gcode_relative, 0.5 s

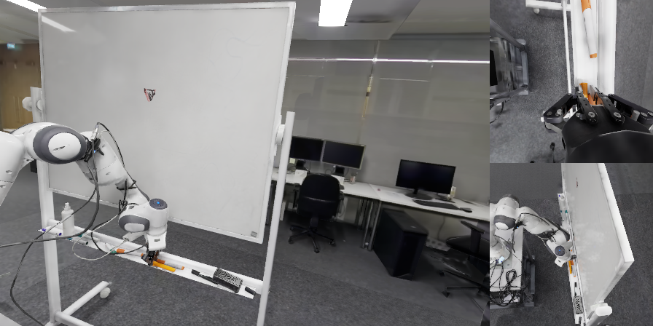R 554 -106 6, 19 21 -96, 98 -1 19, 24. Camera -185 -739 702, 93 30 -20, 33 -94 11

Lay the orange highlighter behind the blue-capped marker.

G91 G1 X0.2 Y0.1 Z-0.4 A-0.1 B-0.1 C-0.1 S21.9
